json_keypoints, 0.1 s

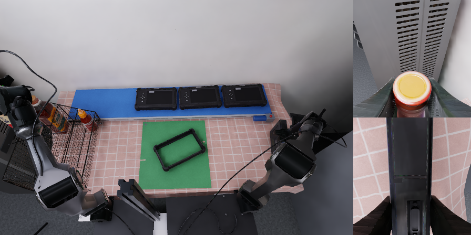R 225 -500 113, 14 -1 -99, -23 -97 -3, 35. L 275 561 476, 40 83 -38, 90 -44 -2, 29. Camera -140 -20 965, 51 -1 -86, -5 -100 -2
{"right": {"points": [207.7, -499.0, 232.1, 230.8, -473.1, 114.0, 218.3, -526.6, 112.6]}, "left": {"points": [227.6, 460.9, 521.8, 297.6, 550.0, 475.2, 253.2, 571.6, 476.0]}}

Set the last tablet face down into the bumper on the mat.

{"right": {"points": [209.7, -499.7, 260.1, 232.6, -495.0, 141.9, 228.1, -514.5, 142.0]}, "left": {"points": [235.6, 462.8, 516.6, 295.2, 557.2, 471.5, 277.4, 566.4, 471.8]}}
